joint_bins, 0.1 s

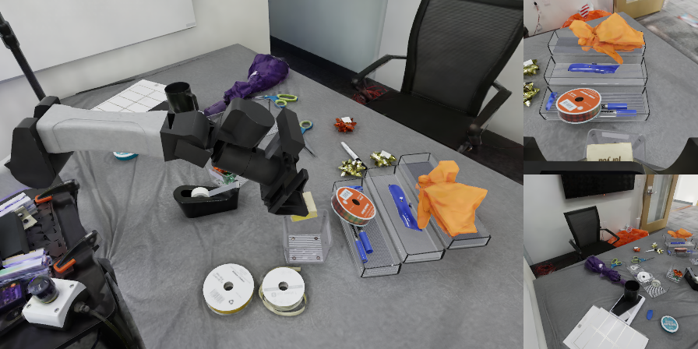R joints -36 155 148 -27 -4 -3, 562 -396 146, 71 -43 -56, -52 -86 0, 48. Camera 265 -733 624, 40 63 -67, 81 -58 -6

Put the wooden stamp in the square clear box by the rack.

128 131 129 131 128 128 129
